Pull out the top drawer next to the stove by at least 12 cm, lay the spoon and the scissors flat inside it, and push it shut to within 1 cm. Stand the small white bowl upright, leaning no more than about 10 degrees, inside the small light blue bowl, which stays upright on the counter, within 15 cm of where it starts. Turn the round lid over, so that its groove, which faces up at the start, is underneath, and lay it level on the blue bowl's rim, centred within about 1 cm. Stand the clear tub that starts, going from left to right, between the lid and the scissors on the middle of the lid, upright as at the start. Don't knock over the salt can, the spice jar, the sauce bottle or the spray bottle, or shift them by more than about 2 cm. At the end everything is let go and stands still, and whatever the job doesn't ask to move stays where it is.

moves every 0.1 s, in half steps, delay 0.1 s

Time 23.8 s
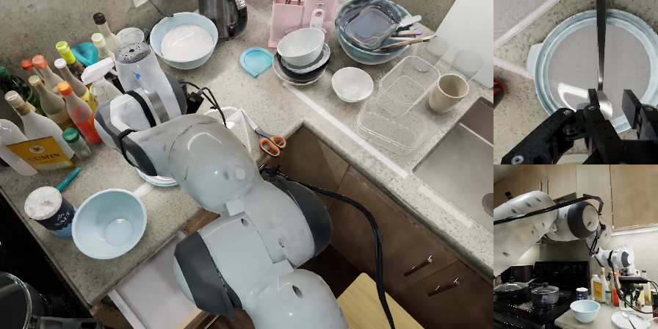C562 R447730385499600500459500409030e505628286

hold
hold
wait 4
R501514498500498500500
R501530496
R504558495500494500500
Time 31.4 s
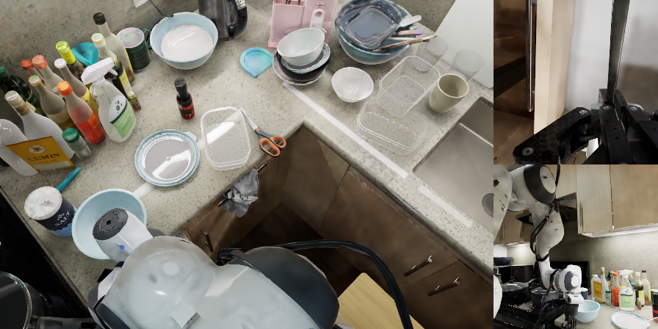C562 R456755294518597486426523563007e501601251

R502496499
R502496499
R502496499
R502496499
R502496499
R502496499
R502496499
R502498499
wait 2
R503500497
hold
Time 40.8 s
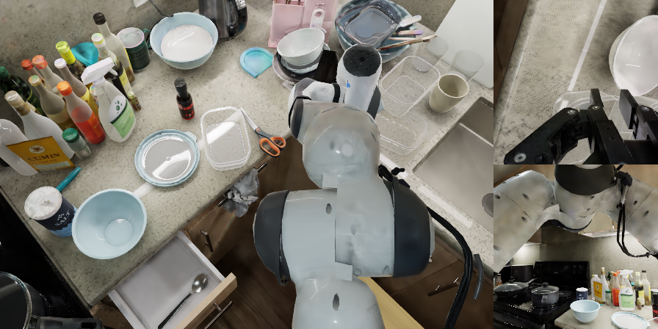C562 R578721416521589540537455581024e532619287

R485516537
R483516531
R484516527
R483516524
R486516521
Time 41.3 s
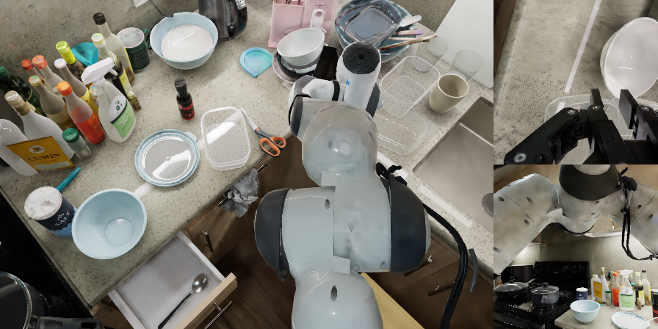C562 R577721419521589542538454580024e532622289

R492514514
R498508508
hold
R502496499
R501494498
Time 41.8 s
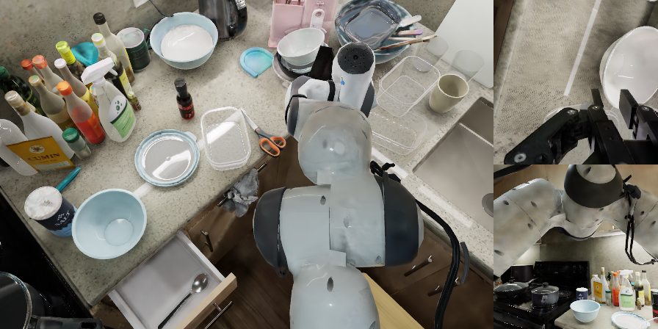C562 R576724422521588542538453580024e532624291

R497496495
R495498495
R495498495
R497498495
R497498495
R497498495
R497496495
R497496495
R497496495
R499498496
R499500496
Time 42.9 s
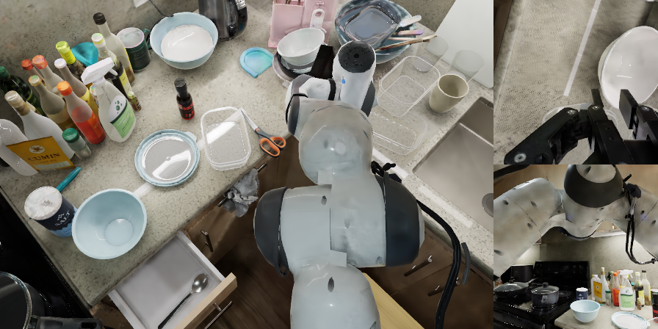C562 R576723422521588542538453580024e532624291

R499502496
R499502496
R499502496
R501500496
hold
hold
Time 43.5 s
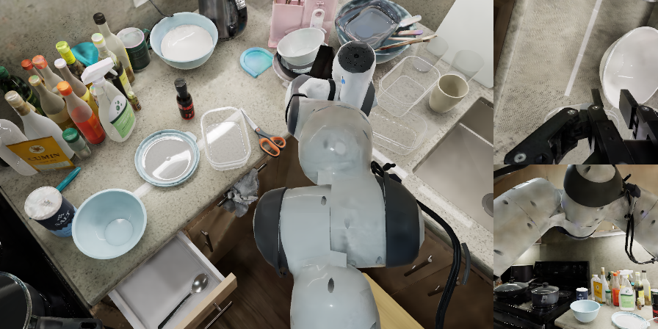C562 R575723421520589542538454580024e532624291

hold
hold
hold
hold
R505520512501500498512
R511538522501500498512
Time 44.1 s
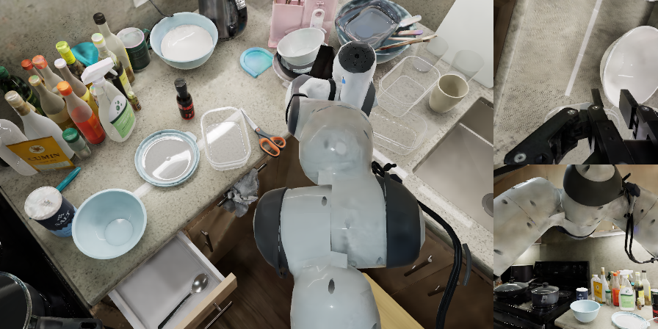C562 R576723421520589541538454580026e532625291

R518566540501500498510
R524590556
R526586563
R526574563
R518548555
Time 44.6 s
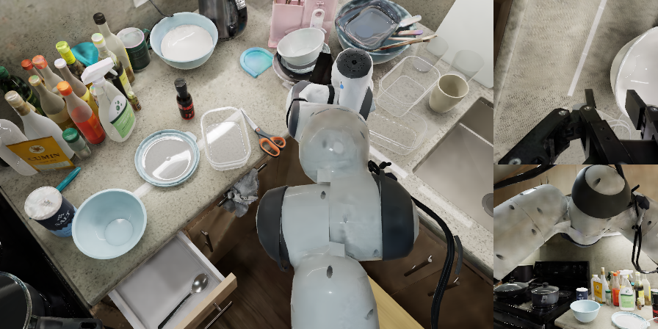C562 R578734424521589539538455581037e533631295

R510526546506500502500
R504512538506500502500
R502508532
R503508526
R504512524
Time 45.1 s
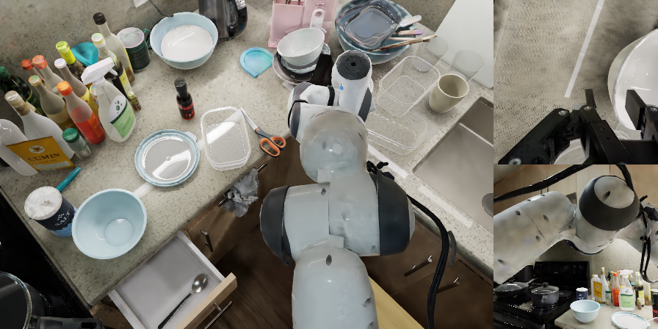C562 R579736427521589541537454581037e535636297

R505512520
R503508518
R501502513
R498496508
R498494501
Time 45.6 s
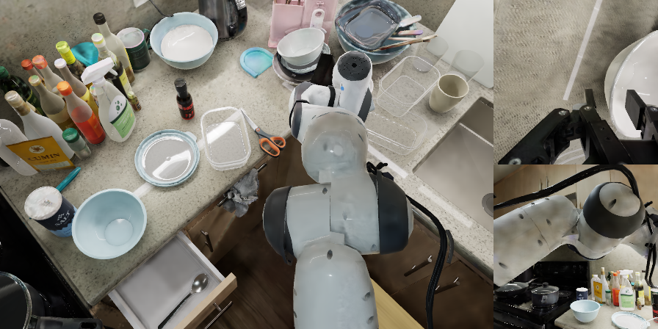C562 R580738430521588542538453580037e536639299

R497494497
R497498495
R498498493
R498500493
R498498493
R500498494
R500498494
R499498496
R499498496
R499498496
R499498496
R499498496
R499498496
R499498496
R499500496
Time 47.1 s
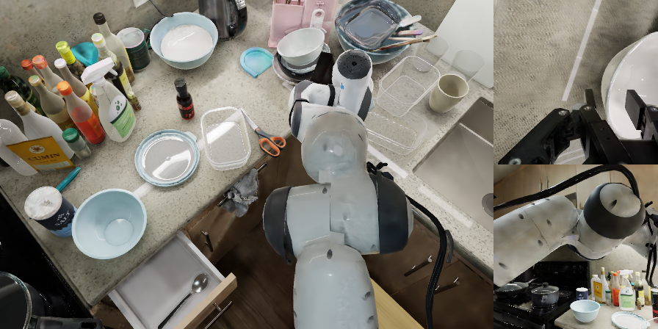C562 R579737430521588542538453580037e536639299

R499500496
hold
hold
hold
hold
